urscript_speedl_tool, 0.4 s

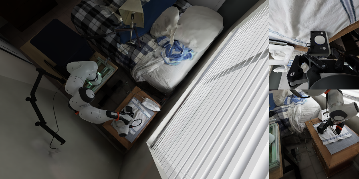R -83 1265 61, 6 72 69, -99 -3 12, 87. Camera 1624, 0 97 24, 100 0 0

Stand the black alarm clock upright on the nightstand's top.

speedl(in_tool([0.002, 0.000, 0.004, 0.00, 0.00, 0.00]), a=5)
rq_move(0)
